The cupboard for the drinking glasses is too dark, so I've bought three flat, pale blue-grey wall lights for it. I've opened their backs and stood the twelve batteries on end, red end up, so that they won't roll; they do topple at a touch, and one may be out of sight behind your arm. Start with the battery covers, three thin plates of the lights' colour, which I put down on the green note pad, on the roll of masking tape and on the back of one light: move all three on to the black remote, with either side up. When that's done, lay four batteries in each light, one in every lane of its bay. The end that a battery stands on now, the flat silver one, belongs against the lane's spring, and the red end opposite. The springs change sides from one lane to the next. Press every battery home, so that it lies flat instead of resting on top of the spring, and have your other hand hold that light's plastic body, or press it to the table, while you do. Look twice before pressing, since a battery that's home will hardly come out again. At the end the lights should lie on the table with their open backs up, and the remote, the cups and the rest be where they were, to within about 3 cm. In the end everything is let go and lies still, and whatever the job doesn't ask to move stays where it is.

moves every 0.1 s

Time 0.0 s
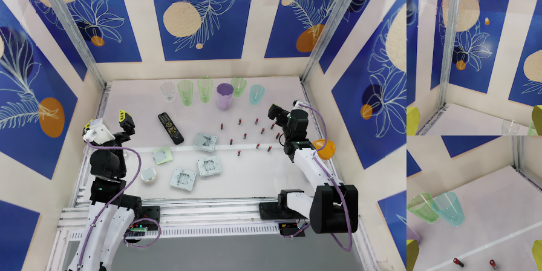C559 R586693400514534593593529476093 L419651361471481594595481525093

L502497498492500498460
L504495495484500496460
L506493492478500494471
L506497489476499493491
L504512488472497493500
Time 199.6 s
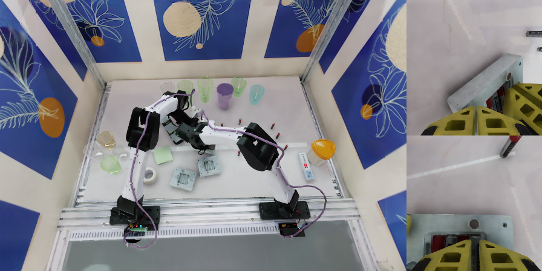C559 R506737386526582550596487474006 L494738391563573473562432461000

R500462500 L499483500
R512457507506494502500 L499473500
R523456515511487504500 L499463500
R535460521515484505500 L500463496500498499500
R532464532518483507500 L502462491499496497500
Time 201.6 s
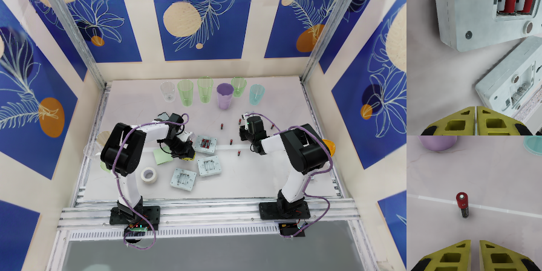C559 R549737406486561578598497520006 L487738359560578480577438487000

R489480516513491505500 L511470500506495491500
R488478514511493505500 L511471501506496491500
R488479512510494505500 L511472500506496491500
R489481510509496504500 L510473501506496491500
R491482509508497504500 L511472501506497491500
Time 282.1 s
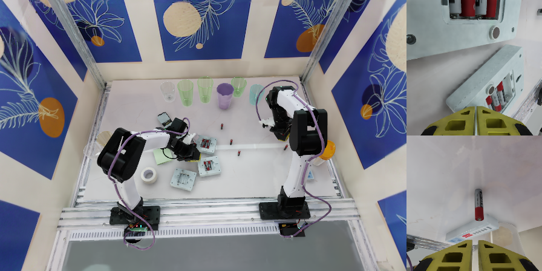C559 R593726377537588471566498575004 L495737358568573489571431486000

R512498495496497498500 L493507494497499505500
R510498494496498498500 L493507494497499505500
R507497493496498498500 L493508494497499505500
R506496492496499498500 L493507494497499505500
R506496492496499498500 L493508494497499505500
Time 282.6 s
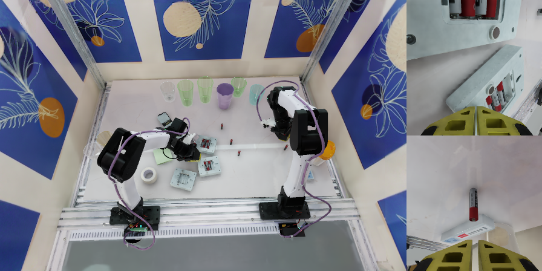C559 R594726378538588471564498577004 L495737358568573489571431486000

R506496492496499498500 L493507494497499505500
R505496492496499499500 L492507494497499505500
R503496493496500499500 L493508494497499505500
R502496494497500500500 L493508494497499505500
R500496494497500500500 L493507494497499505500
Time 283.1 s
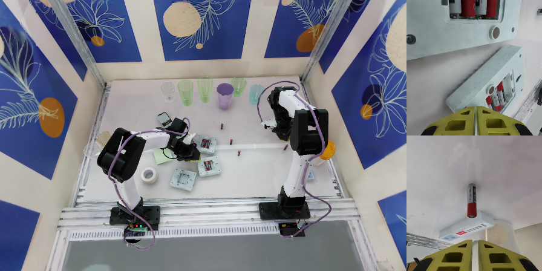C559 R596726377539587470564498577004 L495737358568573489571431486000

R500497495 L493507494497500505500
R500498497 L493507494497499505500
R500498498 L493507494497499505500
L493507494497499505500
L493508494497499505500
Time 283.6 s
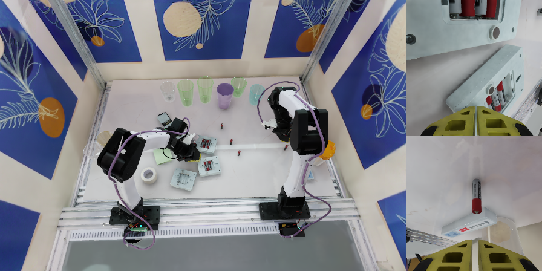C559 R596726376539586468564500577004 L495737358568573489571431486000

L493508494497499505500
L493507495497499505500
R501509501501500500531 L493508494497499505500
R502517500501500500531 L493507494497499505500
R502519500501500500516 L493508494497499505500
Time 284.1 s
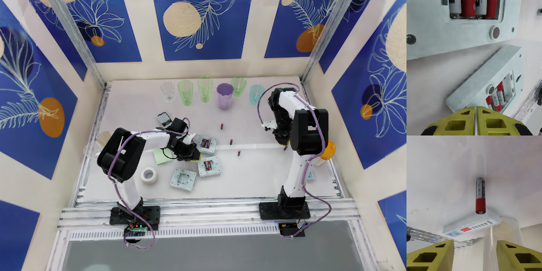C559 R596727374539585466564502577034 L495737358568573489571431486000

R502522505 L492507494497499505500
R502521509504500500500 L493507494497499505500
R502522509504500500500 L493507494497499505500
R501520509504500500500 L493507494497499505500
R501516509504500500500 L493507494497499505500
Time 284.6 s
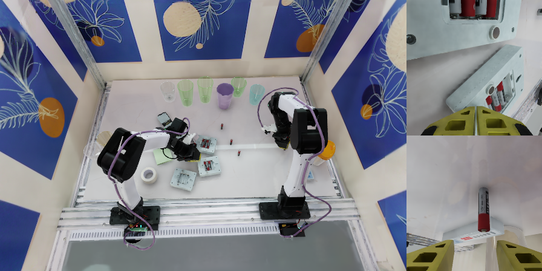C559 R597732373539585465564502577034 L495737358568573489571431486000

R501515509505499500500 L493507494497499505500
R501516508504499500500 L493508494497499505500
R501517507504500500500 L493508494497499505500
R501516508504500500500 L493507494497499505500
R501514508504500500500 L493507495497499505500
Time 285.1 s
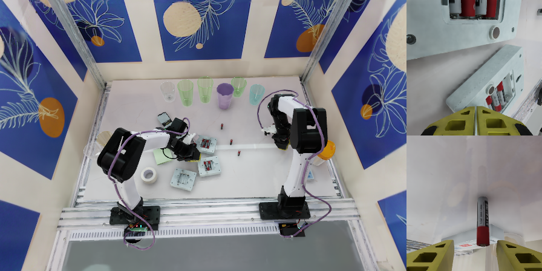C559 R597735373539585465564502577034 L495737358568573489571431486000

R501511508504500500500 L493508494497499505500
R501509508504500500500 L493507494497499505500
R500509507503500499500 L493508494497499505500
R500508507503500499500 L493507494497499505500
R500508507503500500500 L493508494497499505500
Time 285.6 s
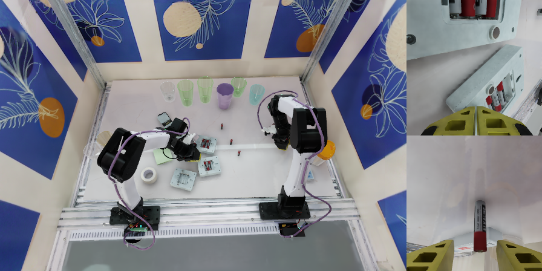C559 R598736374539586466564501577034 L495737358568573489571431486000

R500507506503500500500 L493507494497499505500
R499505504 L492507494497499505500
R499503502 L493508494497499505500
L493507494497499505500
L493507494497499505500
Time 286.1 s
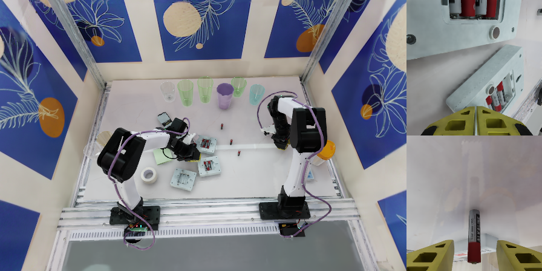C559 R598737375539586468564499577034 L495737358568573489571431486000

L493508494497500505500
L493507494497499505500
R500499499500500500466 L493507495497499505500
R500499499500500500466 L493507494497499505500
R500499499500500500487 L493507494497499505500
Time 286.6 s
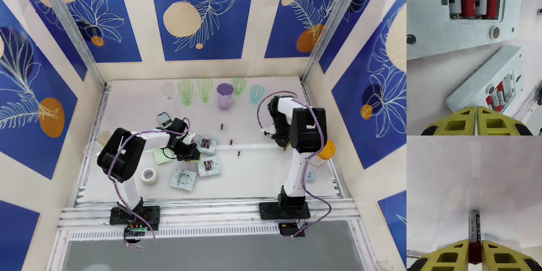C559 R598737375539586468564499577009 L495737358568573489571431486000

R499499499500500500492 L493508494497499505500
R500500500500500500492 L493508494497499505500
R500499500500500500492 L492507494497499505500
R500500499 L493507494497499505500
R499499500 L493508494497499505500
R499499500 L493507494497499505500
R500499500 L492507494497499505500
R500495499 L493507494497499505500
R500489499 L493507494497499505500
R500480500 L493508494497499505500
R500470500 L493507494497499505500
R490466498506503504492 L493507494497499505500
R480464496514506507492 L492508494497499505500
R468465492520509511492 L493508494497499505500
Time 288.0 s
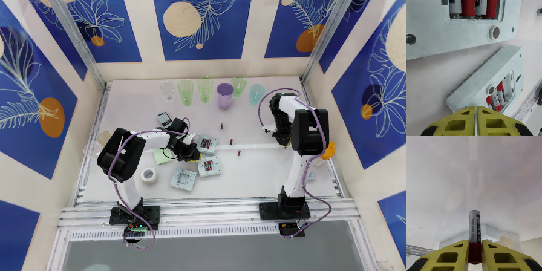C559 R596732374537589472566497575009 L495737358568573489571431486000

R459470488522510513492 L493507494497499505500
R450479491523511515492 L493508494497499505500
R447485495524511515492 L493507495497499505500
R458489501520510513492 L493507494497499505500
R457490503520510513492 L493507494497499505500
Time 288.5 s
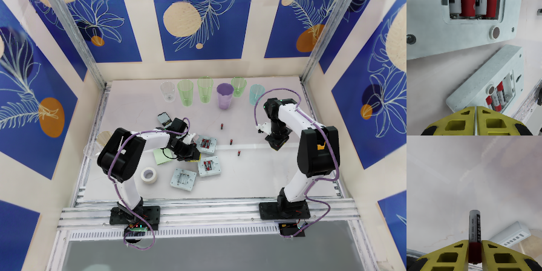C559 R582725367524596488573490568009 L495737358568573489571431486000

R455490504521511513492 L493508494497499505500
R456491502520510513492 L493508494497499505500
R453489502521510514492 L493507494497499505500
R451489503522511514492 L493507494497499505500
R452491503521510514492 L492508494497499505500
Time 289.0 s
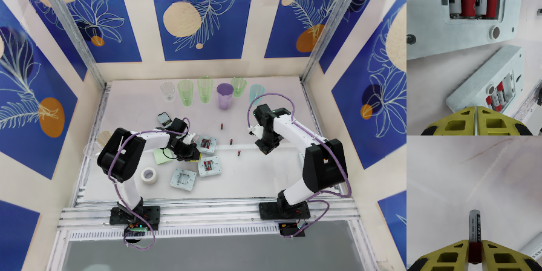C559 R568725363516599504579485560009 L495737358568573489571431486000

R450491503522511515492 L493507494497499505500
R449491504522512516492 L493508494497499505500
R450490504522512515492 L493507494497499505500
R448490505522512516492 L492508494497499505500
R448490506523513517492 L493508494497499505500
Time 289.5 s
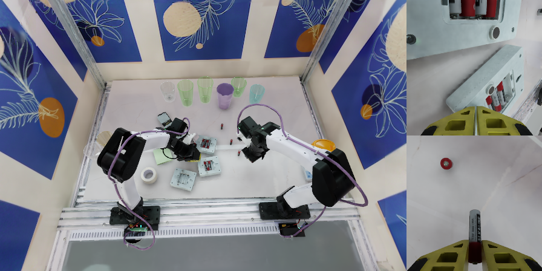C559 R551726358506598519584484552009 L495737358568573489571431486000

R452489507523513516492 L493507494497499505500
R451489508524513516492 L493507494497499505500
R449489509525514517492 L493508494497499505500
R452488509524513517492 L493508494497499505500
R451489509524514518492 L493507494497499505500
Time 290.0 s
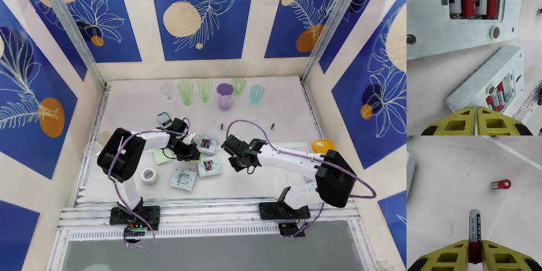C559 R536728353499593538589483543009 L495737358568573489571431486000

R450491509525515519492 L493507494497499505500
R455493509522513518492 L493507494497500505500
R457495508521513518492 L492508494497499505500
R460493510521513518492 L493508494497499505500
R461492508520512518492 L493507494497499505500
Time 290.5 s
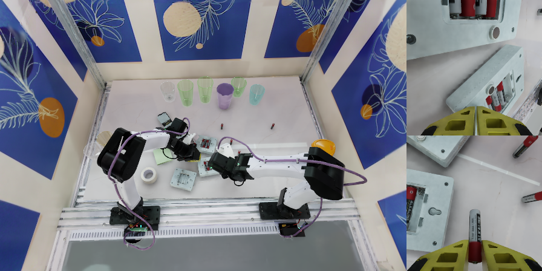C559 R523731351495583556594485531009 L495737358568573489571431486000

R467491508517510516492 L493507494497499505500
R472490509516509516492 L493508494497499505500
R474490509515508515492 L493508494497499505500
R476491507513507514492 L493507494497499505500
R477491506512506513492 L493507495497499505500
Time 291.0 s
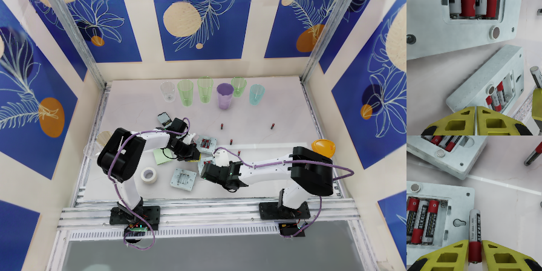C559 R517733352493575566597489523009 L495737358568573489571431486000

R479490506511506512492 L493507495497499505500
R479491505511505512492 L493507494497499505500
R479491504510505512492 L493508494497499505500
R480490504510504511492 L493508494497499505500
R483489504508503510492 L492508494497499505500
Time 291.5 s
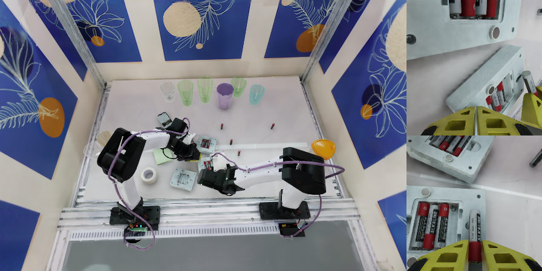C559 R514734351493570571598491519009 L495737358568573489571431486000

R485488505507503510492 L492508494497499505500
R486487505506502509492 L493507494497499505500
R487488505505502508492 L493507494497500505500
R487489504505501508492 L493508494497500505500
R487489504505501508492 L493507494497499505500
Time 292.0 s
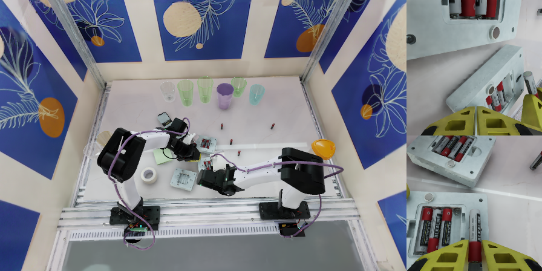C559 R513733352491568573598494518009 L495737358568573489571431486000

R489490503504501507492 L493507494497499505500
R492493502502501505492 L493508494497499505500
R495495502501501503492 L493508494497499505500
R496496501 L493507494497499505500
R497497501 L492507494497499505500
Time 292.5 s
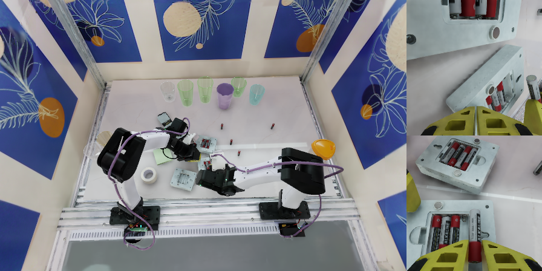C559 R511732353489565575599497516009 L495737358568573489571431486000

R497497500 L493508494497499505500
R497497500 L493508494497499505500
R497498500 L493507494497499505500
L493507494497499505500
L493507495497499505500
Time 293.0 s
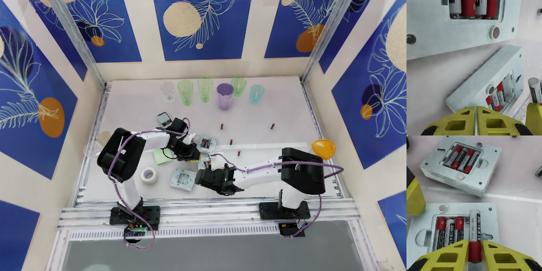C559 R510731353489565575599499516009 L495737358568573489571431486000

L493508494497499505500
L493508494497499505500
R499503500 L493507494497499505500
R496505501500500500492 L493507494497499505500
R495508501 L493507495497499505500
R494509501 L493507494497499505500
R494506501501499502492 L493507494497500505500
R494504501 L493507494497499505500
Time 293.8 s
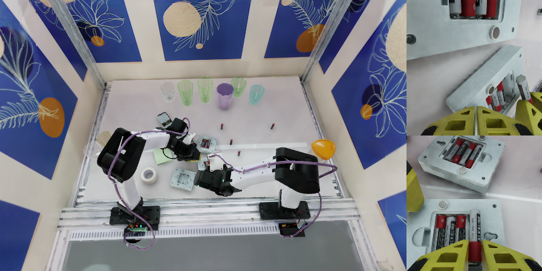C559 R509734353489565575599498516009 L495737358568573489571431486000

R496504501 L493507495497499505500
R498507501 L493508494497499505500
R501510500 L493508494497500505500
R502509500 L493508494497499505500
R503508500 L493507494497499505500
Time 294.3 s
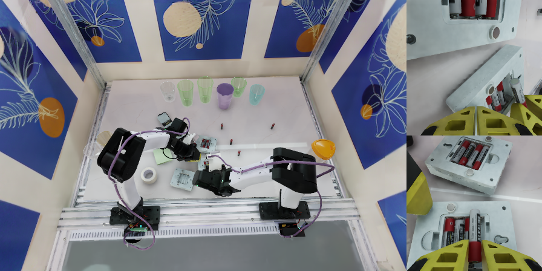C559 R507734353487564575599501516009 L495737358568573489571431486000

R505507499 L493507494497499505500
R505507499 L493507494497500505500
R506507499 L493507495497499505500
R506507499 L492508494497499505500
R507506499 L493507494497499505500
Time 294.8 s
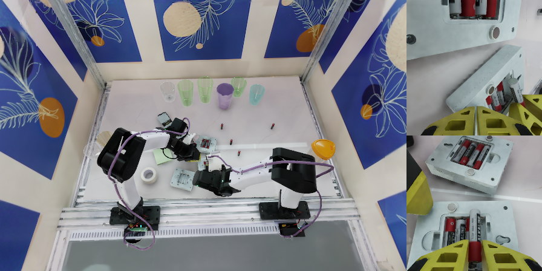C559 R507735353487564575599501516009 L495737358568573489571431486000

R506505499 L493507494497499505500
R503502500 L493507494497499505500
L493507495497499505500
L493507494497499505500
L493507494497500505500
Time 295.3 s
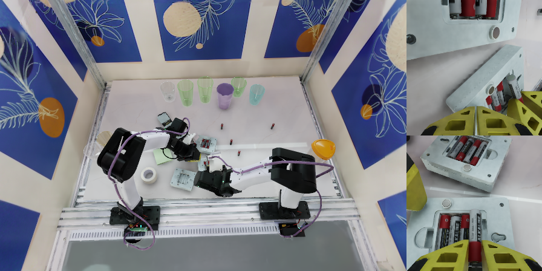C559 R508736353487564575599500517009 L495737358568573489571431486000

L493507494497499505500
R501500500500501500514 L493507494497499505500
R501500500500501500505 L492508494497499505500
L493507495497499505500
L493507495497499505500
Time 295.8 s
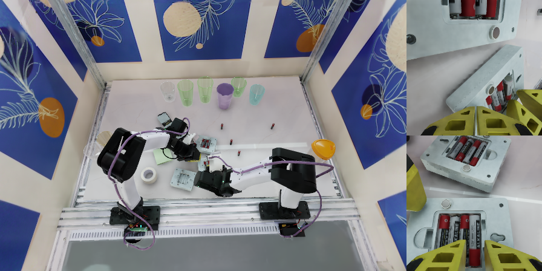C559 R508736353487564576599499517014 L495737358568573489571431486000

L493507494497500505500
L493507494497499505500
L493507494497499505500
R500496500 L493508494497499505500
R500491500 L492508494497499505500
R500487500 L493507494497499505500
R499483500 L493508494497499505500
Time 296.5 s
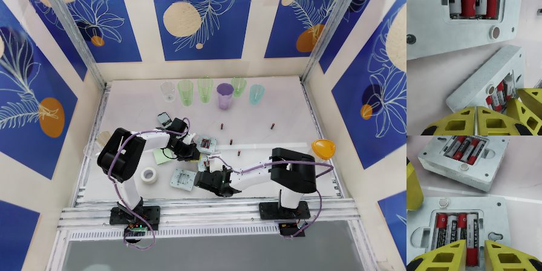C559 R509736353489565576599498517014 L495737358568573489571431486000

R497481501499500500500 L493508494497499505500
R495479501497500501500 L493507494497499505500
R494479503494500500500 L493508494497499505500
R495481503491500498500 L493507494497499505500
R496486503487500496500 L492508494497499505500
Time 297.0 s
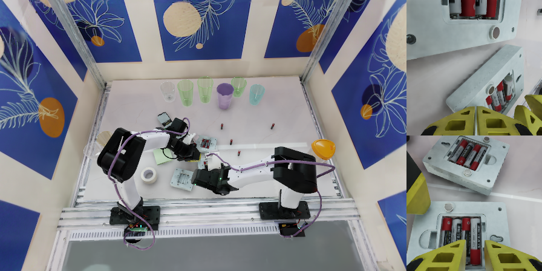C559 R507733353491567573598495517014 L495737358568573489571431486000

R499491504484501493500 L493507494497500505500
R501497503483500492500 L493508494497499505500
R503504501483499491500 L493508494497499505500
R506511498485498490500 L493507494497499505500
R506513497487498491500 L493507495497499505500
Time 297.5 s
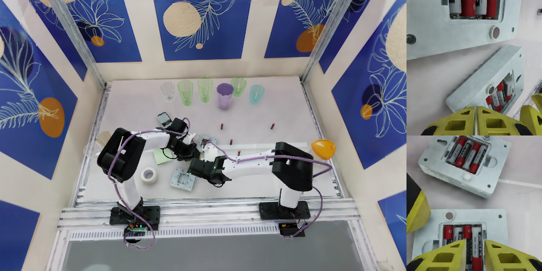C559 R507732355498577564598490515014 L495737358568573489571431486000

R503508497490498494500 L493507494497499505500
R501503498493499497500 L493508494497499505500
R499499499494499499500 L493507494497499505500
R499498500495499499500 L493508494497499505500
R499498500496499500500 L493508494497499505500
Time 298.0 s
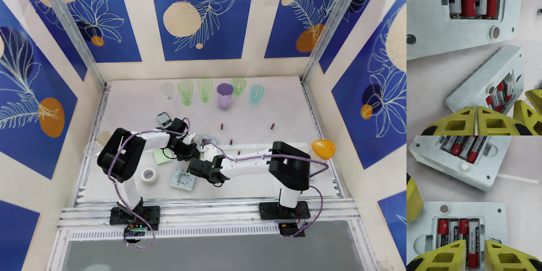C559 R508734355500580561598487516014 L495737358568573489571431486000

R499498500496499500500 L493507494498499505500
R499499500497500500500 L492507494497499505500
L493508494497499505500
L493508494497499505500
L493507495497499505500
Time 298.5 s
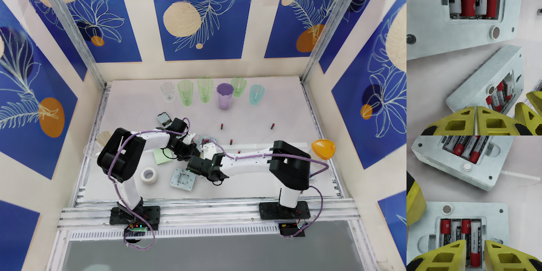C559 R507733355500581558598488517014 L495737358568573489571431486000

L493507494497499505500
L493507494497499505500
L493507495497500505500
R500501502500500500494 L493507494497500505500
R500501504500500500494 L493507495497499505500
R499503508 L493507494497499505500
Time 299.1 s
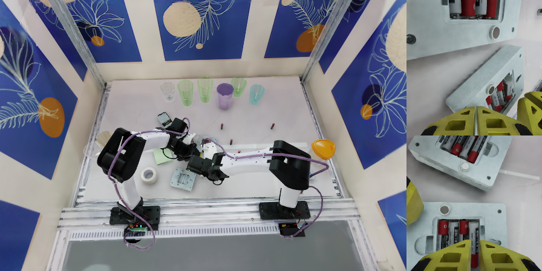C559 R508734355501582558598487517006 L495737358568573489571431486000

R497504511 L493507494497499505500
R495504510 L493508494497499505500
R492502509 L493507494497500505500
R491501506501499503500 L493507494497500505500
R490501505501499504500 L493507494497499505500
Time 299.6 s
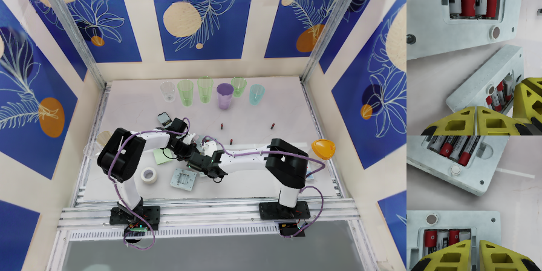C559 R509736358504582557597484517006 L495737358568573489571431486000

R490501504502499504500 L493507494497499505500
R490502503502499504500 L493507495497499505500
R491503503501500504500 L493507494497500505500
R492505502501500504500 L493507495497499505500
R494508501500500503500 L493507494497500505500
R496512499499499502500 L493507495497499505500
R500519495496499500500 L493507494497499505500
R505527490493499498500 L493508494497499505500
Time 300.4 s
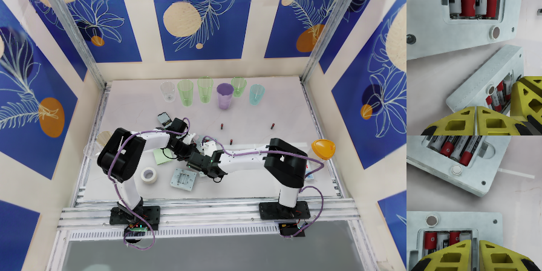C559 R509736358504582556597483517006 L495737358568573489571431486000

R505526490493499498500 L493508494497500505500
R508529487492499497500 L493507494497499505500
R512532485490499496500 L493507495497499505500
R512531485490499496500 L493507495497499505500
R511531485490499496500 L493508494497499505500
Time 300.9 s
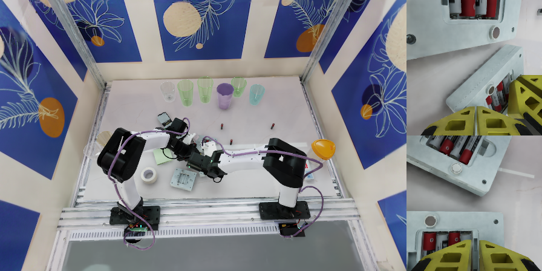C559 R509737358504583556597483517005 L495737358568573489571431486000

R504519492496499499500 L493508494497499505500
R497509499500500503500 L493507494497499505500
R497509499 L492508494497499505500
R497510498 L493507494497499505500
R498510498 L493507494497500505500
R499510498 L493507494497499505500
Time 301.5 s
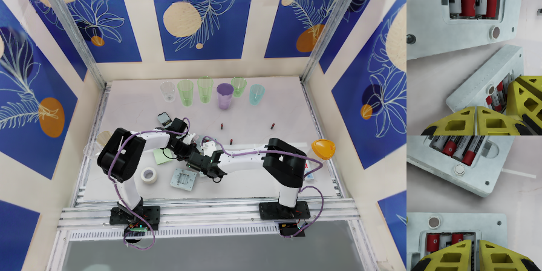C559 R508737358503583556597485517005 L495737358568573489571431486000

R500510498 L493508495497499505500
R501510497 L493508494497499505500
R503509497 L493507495497499505500
R504508496 L492508494497499505500
R504508496 L493508494497499505500
R504508496 L493508494497500505500
R504508496 L493507494497499505500
R504508496 L493507495497499505500
R504508496 L493507494497499505500
R503501498499500499500 L496504497499500502500
R502494499500500499500 L500500500500500500500
R502487499 L500498500
R502481499 L500497500
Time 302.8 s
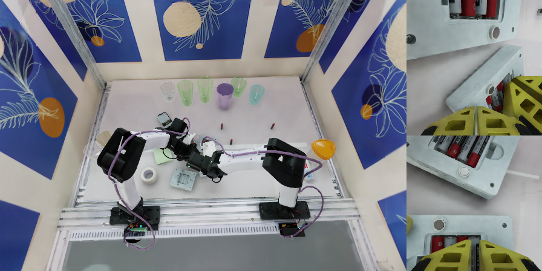C559 R507738358501582557598486517005 L495737358568573489571431486000

R501471500 L500490500
R501461500 L500483500
R510456507505508501500 L500473500
R520454514509516501500 L500464501
R533458522512522500500 L499463503502502499500
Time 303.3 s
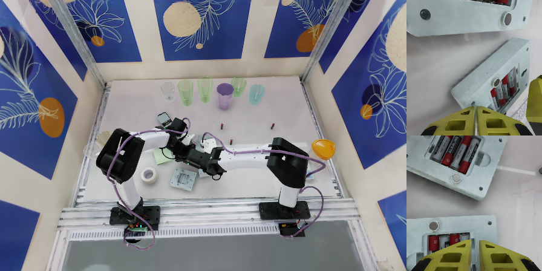C559 R510732359506583556598485512005 L492737356563576486576435490000

R541460528514525499500 L501462506504505495500
R535464524513520499500 L504465508506506493500
R535464524513518500500 L496466506506510492500
R536464525514518501500 L487466504506513491500
R537465526514518501500 L483466504506514491500
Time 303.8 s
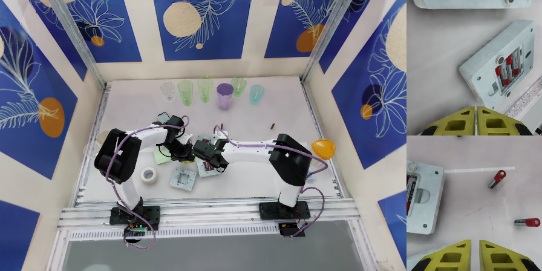C559 R522728368522578559598483486005 L486734354559578480577438484000

R541468526514518499500 L478470499505516490500
R543472525513517497500 L473474494504519490500
R546474524513517497500 L468477491503520490500
R537476517511512497500 L480479495503516490500
R537477517511512497500 L484485494503515491500
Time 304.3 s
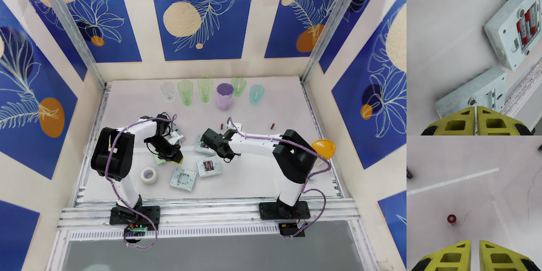C559 R536726378535573559592483466005 L473732350556577469571436470000

R536478520512513497500 L484490495503515492500
R542479525514516498500 L478494497502515493500
R533479520513512498500 L484493500502511493500
R532481521513512498500 L491492502503509493500
R532482523514513498500 L497490504504508493500
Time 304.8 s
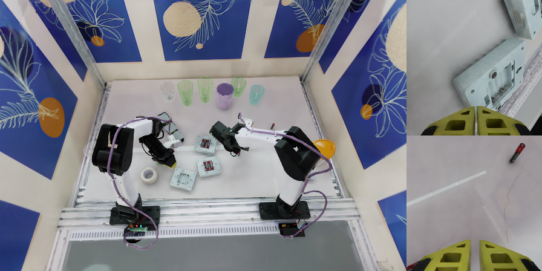C559 R549725385546569556585483451005 L465734347552576460565435460000

R538484527515515498500 L497491505503506494500
R531485521513512497500 L499490506502504494500
R530489520512512496500 L502488508502501494500
R531493522512513496500 L504487509502500494500
R536496524512515496500 L505486509502499494500
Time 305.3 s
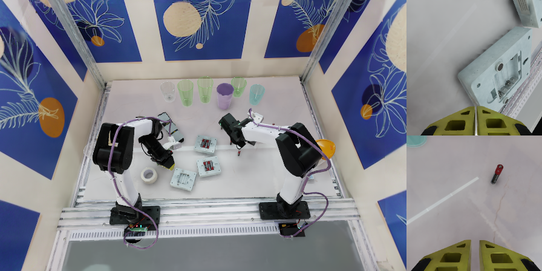C559 R561726393555564553576487436005 L464736346550576458562435456000

R541497526513518495500 L505486510501498495500
R536496524513517495500 L505486510501498495500
R529494523513515495500 L505488508501498495500
R519488521513512496500 L505491503500498495500
R514484521514511497500 L505494500499499496500
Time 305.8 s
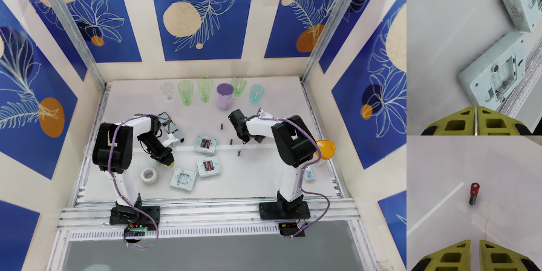C559 R574731398567560545562488423005 L464733348552575459561434456000

R512484520514510497500 L505495500500499497500
R513486517512510497500 L504497501
R512487515511509496500 L503498501
R510485514511508496500 L502499501
R509485513510507496500
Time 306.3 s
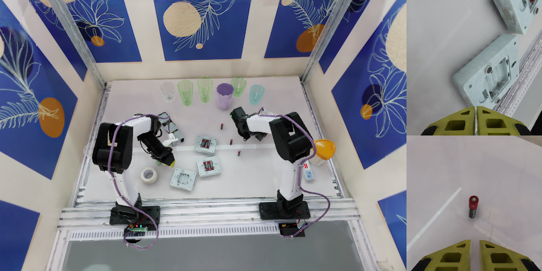C559 R578733402571558541555493417005 L465732348554573459559432457000

R509485513510507496500
R509485513510507496500
R508485512509506496500
R506483510508504496500
R504482509507503496500
